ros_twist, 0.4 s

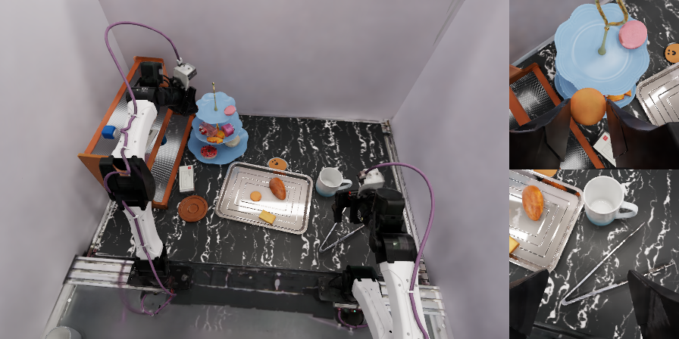R 215 -271 207, 82 18 -53, 22 -98 0, 91. L 523 267 271, 69 -47 -55, -57 -82 0, 42. Camera -198 8 973, 56 2 -83, 7 -100 2

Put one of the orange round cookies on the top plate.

right_twist: {linear: {x: 0.000, y: 0.000, z: 0.000}, angular: {x: 0.00, y: 0.00, z: 0.00}}
right_gripper: {position: 0.091}
left_twist: {linear: {x: 0.059, y: -0.046, z: -0.053}, angular: {x: 0.01, y: -0.03, z: -0.02}}
left_gripper: {position: 0.037}
